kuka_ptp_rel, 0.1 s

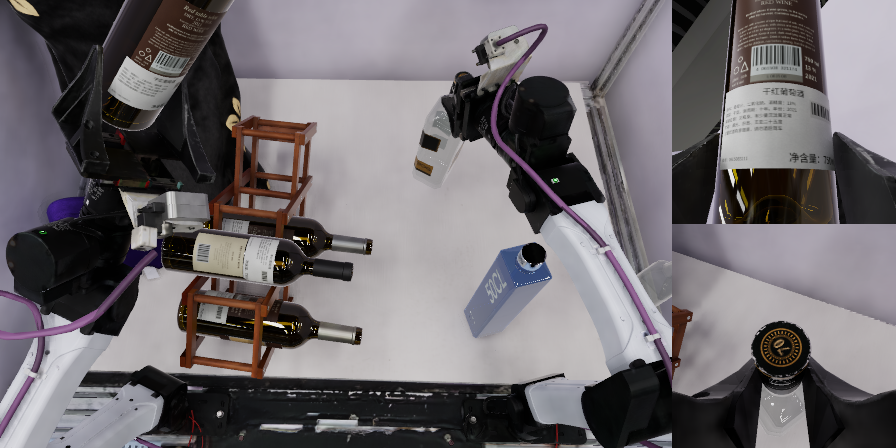R joints 15 79 77 -10 -7 -2, 423 -163 347, 90 39 -20, 40 -92 0, 28. L joints -23 50 61 35 12 61, 240 197 594, 54 -46 70, 33 -66 -68, 74. Camera -120 -7 981, 45 3 -89, 2 -100 -2

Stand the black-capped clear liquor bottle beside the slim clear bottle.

R: PTP_REL {A1 -1.93, A2 -2.20, A3 -1.61, A4 -0.73, A5 -1.78, A6 -0.42}
R: GRIP(0.0)
L: GRIP(33.1)
